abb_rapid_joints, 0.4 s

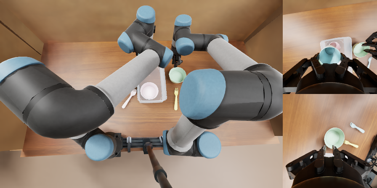R joints -184 -73 108 -111 -94 72, 494 -170 124, -23 -6 -97, -94 -24 24, 24. L joints -217 -78 104 -115 -90 -29, 510 28 201, 0 0 -100, -14 -99 0, 73. Camera 40 55 918, 30 0 -95, -2 -100 0
T_ROB_R: MoveAbsJ [-184.2,-73.3,107.8,-111.4,-94.2,72.0], vmax, fine, tool0;
T_ROB_R: g_MoveTo 24.0;
T_ROB_L: MoveAbsJ [-217.4,-78.1,103.6,-115.2,-90.1,-29.3], vmax, fine, tool0;
T_ROB_L: g_MoveTo 72.9;

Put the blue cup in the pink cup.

T_ROB_R: MoveAbsJ [-185.9,-70.0,108.4,-115.9,-94.6,70.3], vmax, fine, tool0;
T_ROB_R: g_MoveTo 23.7;
T_ROB_L: MoveAbsJ [-219.8,-75.9,103.8,-117.9,-89.8,-32.0], vmax, fine, tool0;
T_ROB_L: g_MoveTo 33.0;
